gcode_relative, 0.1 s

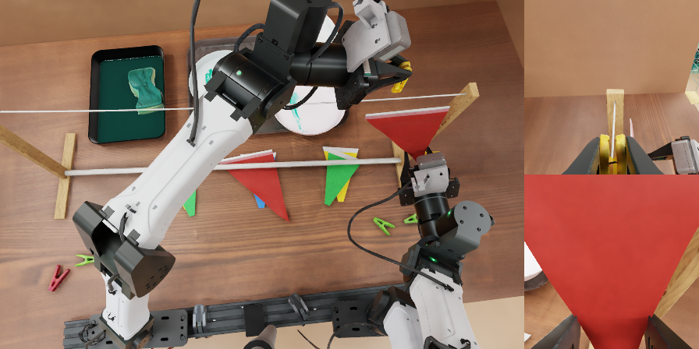R 302 -324 179, 99 -1 -15, 5 -93 36, 37. L 346 -215 407, 5 -97 -23, -100 -4 -2, 15. Camera 50 -6 853, 32 -2 -95, -5 -100 0

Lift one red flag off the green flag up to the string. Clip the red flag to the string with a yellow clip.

T1 G91 G1 X0.0 Y0.0 Z0.0 A0.0 B0.0 C0.0 S22.1
T2 G91 G1 X0.1 Y0.3 Z0.2 A0.0 B0.0 C0.0 S0.0
